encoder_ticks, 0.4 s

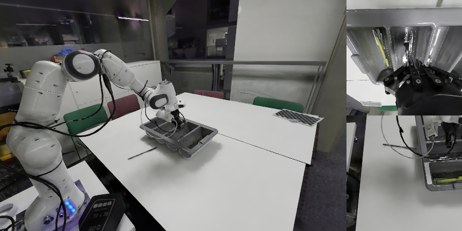R joints 11 30 -17 -108 19 150 -16, 694 -57 137, 25 0 -97, 2 100 0, 14. Camera 51 -684 650, 63 65 -42, 69 -72 -7
2175,2392,1859,821,2264,3758,1869,14

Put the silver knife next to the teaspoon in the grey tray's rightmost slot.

2315,2173,1792,559,2139,3694,2122,15
